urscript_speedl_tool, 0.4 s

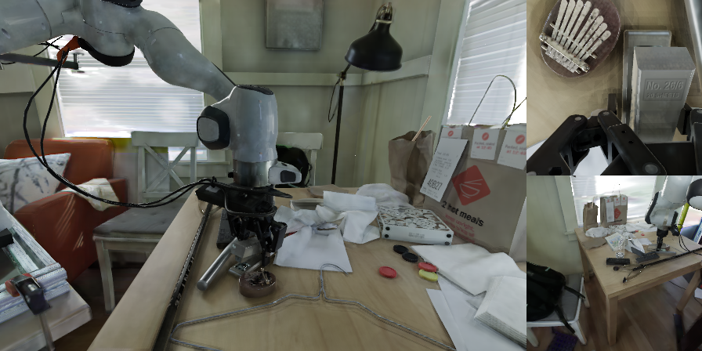R -14 314 484, 0 100 0, -81 1 59, 53. Camera 327, 0 27 96, 100 -1 0

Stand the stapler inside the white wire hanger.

speedl(in_tool([0.001, 0.000, 0.000, 0.00, 0.00, 0.00]), a=5)
rq_move(101)
